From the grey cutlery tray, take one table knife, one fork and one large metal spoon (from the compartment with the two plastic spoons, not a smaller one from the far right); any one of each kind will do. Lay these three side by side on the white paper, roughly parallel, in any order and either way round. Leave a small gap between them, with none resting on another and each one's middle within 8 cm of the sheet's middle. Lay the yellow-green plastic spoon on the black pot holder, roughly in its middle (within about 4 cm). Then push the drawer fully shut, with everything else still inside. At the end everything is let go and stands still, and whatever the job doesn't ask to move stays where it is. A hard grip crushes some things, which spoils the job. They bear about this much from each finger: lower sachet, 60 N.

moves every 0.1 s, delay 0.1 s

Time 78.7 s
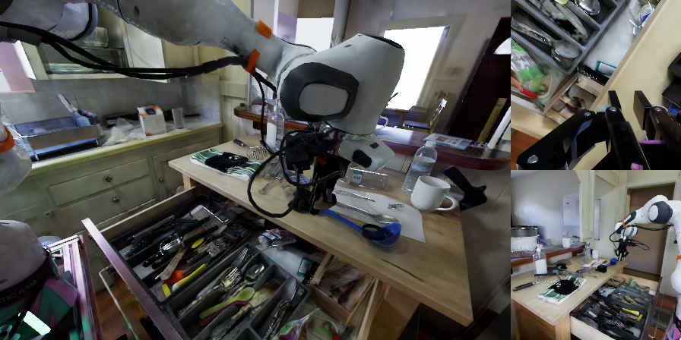C527 R535574353492598518510482598021e426476330

R452502485495482503500
R453504485495482503500
R457509486495482503500
R460513487496483502500
R464516488496483501500
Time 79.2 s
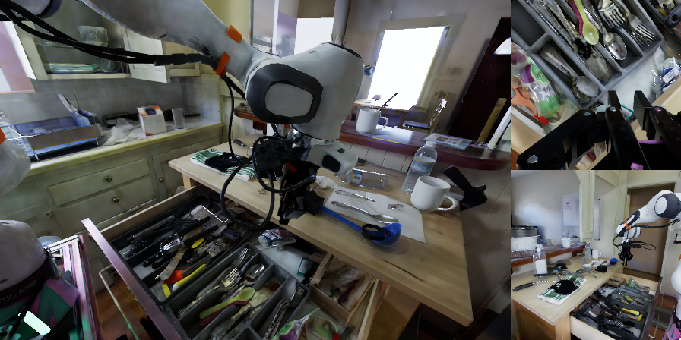C527 R516579347483598508491490599021e416470328

R470521489496484500500
R474525490497485499500
R477528492497486499500
R482532493498487499500
R487534495498489499500
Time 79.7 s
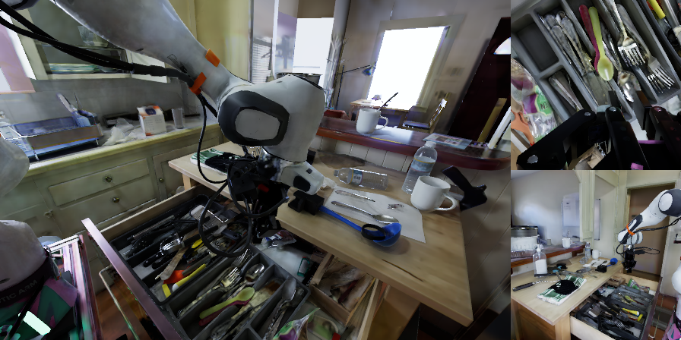C527 R501590342478598499475496597021e411468328

R490535496499489499500
R495538497499490498500
R500541498499491498500
R503544499499492499500
R506544501499493499500
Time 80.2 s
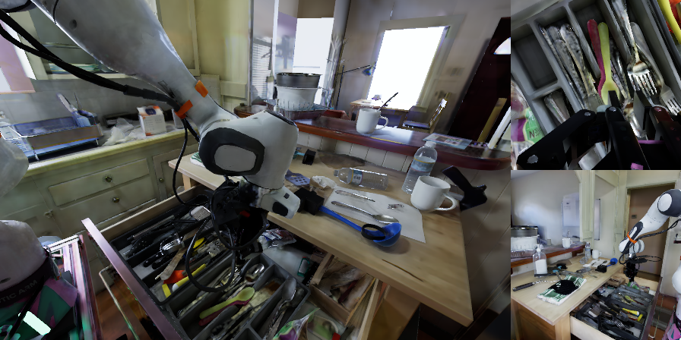C527 R491605340477597494466498594021e412468329

R509540502499494499500
R512534502500494499500
R514528502500495499500
R515522502500495498500
R516518503500496498500
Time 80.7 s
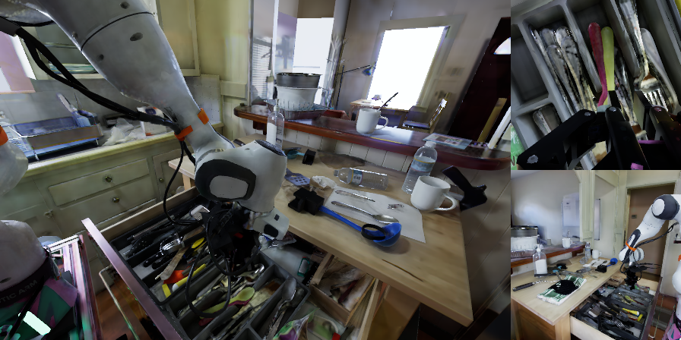C527 R487619339476597491461500592021e419472331

R516515503501496498500
R517512503501497498500
R517511503501497498500
R517511503501497499500
R517511503501496499500
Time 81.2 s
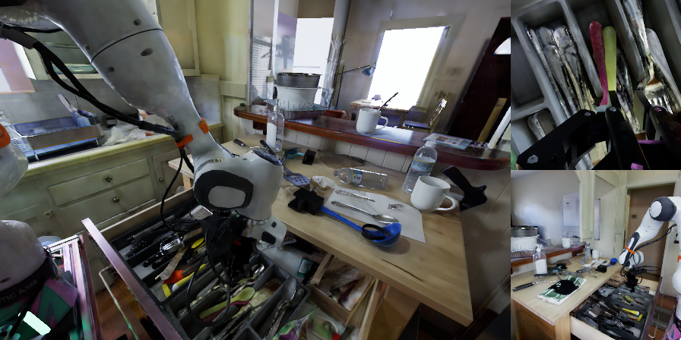C527 R486624339477597490460500592021e422474332

R518510503501497499500
R519507503501497498500
R519505503501497498500
R519503504501497498500
R519502504501498498500
